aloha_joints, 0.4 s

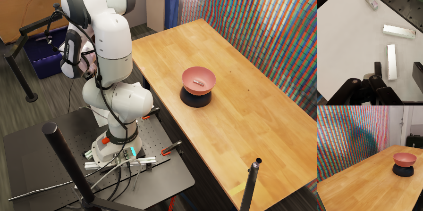R joints 50 9 47 -155 -33 127 -8, 22 269 45, 40 -40 -83, -71 -71 0, 40. Camera -118 -618 1079, 25 56 -79, 91 -41 0
[0.881, 0.158, 0.816, -2.701, -0.580, 2.214, -0.136, 0.49]

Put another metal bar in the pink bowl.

[0.892, 0.287, 0.716, -2.727, -0.785, 2.296, 0.004, 0.49]
